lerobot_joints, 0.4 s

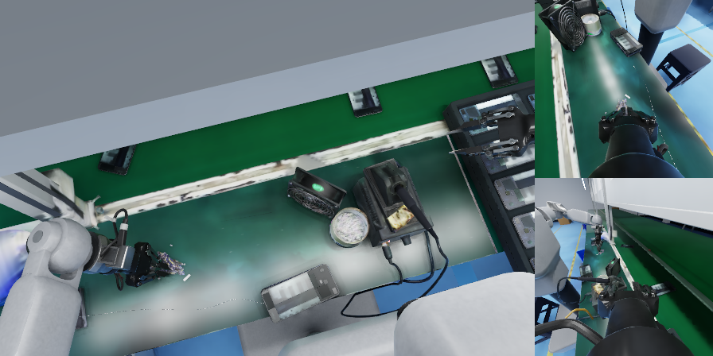R joints -29 -24 -7 104 74 -3 -71, 361 -298 242, 24 77 -59, 95 -30 0, 40. L joints 142 2 -99 -106 -24 -12 81, 293 324 10, -18 -43 -88, -91 40 -1, 5. Camera 135 136 1042, 29 -8 -95, -26 -97 0
{"right_j1.pos": -29.2, "right_j2.pos": -23.7, "right_j3.pos": -7.0, "right_j4.pos": 104.2, "right_j5.pos": 74.1, "right_j6.pos": -2.7, "right_j7.pos": -70.9, "right_grip.pos": 46, "left_j1.pos": 141.5, "left_j2.pos": 2.4, "left_j3.pos": -98.8, "left_j4.pos": -105.6, "left_j5.pos": -24.2, "left_j6.pos": -11.7, "left_j7.pos": 81.3, "left_grip.pos": 6}

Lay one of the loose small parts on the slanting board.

{"right_j1.pos": -29.2, "right_j2.pos": -23.7, "right_j3.pos": -7.0, "right_j4.pos": 104.2, "right_j5.pos": 74.1, "right_j6.pos": -2.7, "right_j7.pos": -70.9, "right_grip.pos": 46, "left_j1.pos": 141.2, "left_j2.pos": 1.8, "left_j3.pos": -99.0, "left_j4.pos": -105.9, "left_j5.pos": -24.4, "left_j6.pos": -11.7, "left_j7.pos": 82.0, "left_grip.pos": 0}
